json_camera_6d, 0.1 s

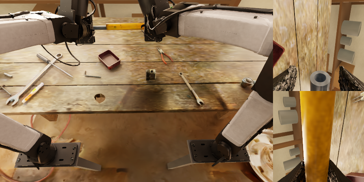R 61 -265 569, 0 -42 91, 1 91 42, 25. L -200 -258 575, -10 -42 90, -1 -91 -42, 52. Camera 561, 1 -53 -85
{"right": {"position": [0.061, -0.265, 0.569], "rotation": [1.000, -0.010, -0.002, 0.010, 0.909, 0.416], "gripper": 0.025}, "left": {"position": [-0.200, -0.258, 0.575], "rotation": [-0.995, 0.046, -0.086, -0.006, -0.908, -0.418], "gripper": 0.052}}

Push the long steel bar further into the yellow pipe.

{"right": {"position": [0.061, -0.265, 0.569], "rotation": [1.000, -0.010, -0.002, 0.010, 0.909, 0.416], "gripper": 0.000}, "left": {"position": [-0.200, -0.258, 0.575], "rotation": [-0.996, 0.047, -0.079, -0.009, -0.907, -0.421], "gripper": 0.054}}
